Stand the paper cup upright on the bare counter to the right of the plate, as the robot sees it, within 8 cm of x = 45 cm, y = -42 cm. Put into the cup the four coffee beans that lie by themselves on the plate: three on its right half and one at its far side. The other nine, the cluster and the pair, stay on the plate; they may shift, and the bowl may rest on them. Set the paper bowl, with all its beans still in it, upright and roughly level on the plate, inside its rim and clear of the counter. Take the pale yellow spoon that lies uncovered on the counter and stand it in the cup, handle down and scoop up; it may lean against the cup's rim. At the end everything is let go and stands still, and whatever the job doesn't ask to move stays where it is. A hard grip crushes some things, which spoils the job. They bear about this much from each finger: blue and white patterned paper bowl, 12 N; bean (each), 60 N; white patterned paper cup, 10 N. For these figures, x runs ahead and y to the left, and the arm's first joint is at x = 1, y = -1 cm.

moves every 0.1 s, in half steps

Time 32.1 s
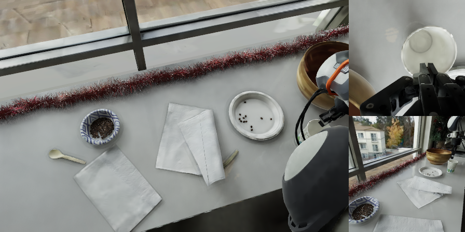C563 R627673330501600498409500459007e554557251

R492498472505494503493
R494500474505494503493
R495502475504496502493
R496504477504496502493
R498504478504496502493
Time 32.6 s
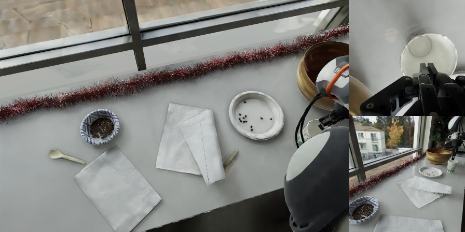C563 R628675328501600498409500459007e554557250

R497500481504496502493
R497496484504496502493
R494494487504494502493
R494492487504494502493
R494492487505494503493
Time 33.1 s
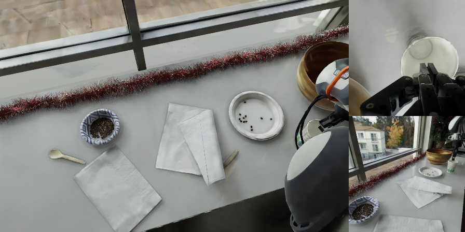C563 R628676327501600498409500459007e554557250

R493490488504496502493
R492488491
R491488495
R489490499
R493494501
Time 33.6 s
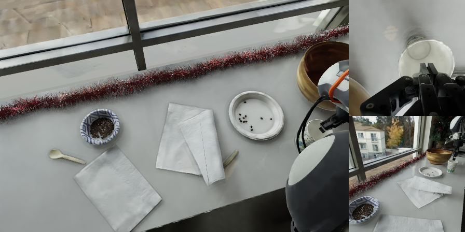C563 R628675326501600500410501457007e554556249

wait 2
R503504500
R503504500
R503504503
R503502503
R503502503
R503502503
R503502503
R503502503
R501524504
R501546507
R501562507
